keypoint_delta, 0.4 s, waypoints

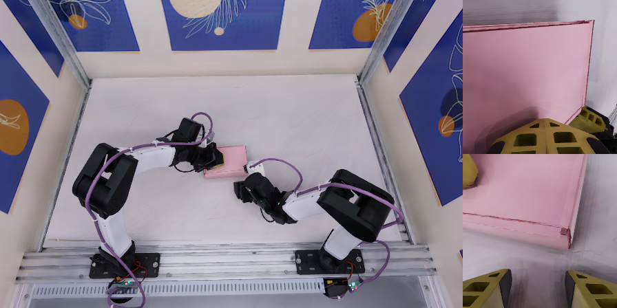R 41 937 442, -38 63 68, 92 20 33, 43. L -36 901 500, 71 69 14, 70 -72 3, 0. Camera 955, 0 86 51, 100 0 0

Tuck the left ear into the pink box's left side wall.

R497498500504486517515484516 L498508496495508497494507496
